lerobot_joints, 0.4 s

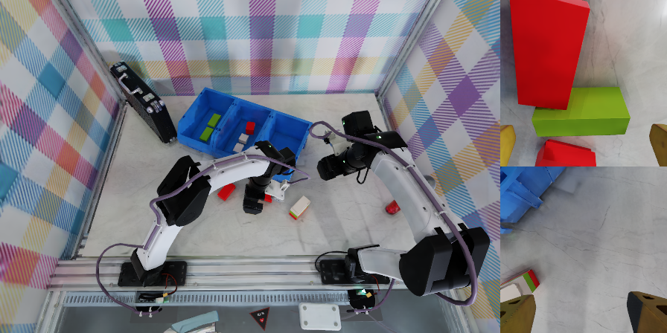R joints 9 75 65 -62 -3 -10, 275 -251 166, 31 11 -95, 34 -94 1, 65. L joints -55 127 102 -74 -8 42, 242 2 45, 1 21 -98, -99 12 2, 93. Camera -109 -2 852, 50 1 -87, -1 -100 -1
{"right_j1.pos": 9.0, "right_j2.pos": 74.5, "right_j3.pos": 65.3, "right_j4.pos": -61.5, "right_j5.pos": -3.3, "right_j6.pos": -10.4, "right_grip.pos": 69, "left_j1.pos": -55.0, "left_j2.pos": 127.2, "left_j3.pos": 102.3, "left_j4.pos": -74.4, "left_j5.pos": -7.7, "left_j6.pos": 41.7, "left_grip.pos": 98}

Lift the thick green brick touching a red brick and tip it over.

{"right_j1.pos": 9.0, "right_j2.pos": 74.5, "right_j3.pos": 65.3, "right_j4.pos": -61.5, "right_j5.pos": -3.3, "right_j6.pos": -10.4, "right_grip.pos": 69, "left_j1.pos": -55.1, "left_j2.pos": 126.9, "left_j3.pos": 98.4, "left_j4.pos": -69.7, "left_j5.pos": -8.2, "left_j6.pos": 42.0, "left_grip.pos": 98}
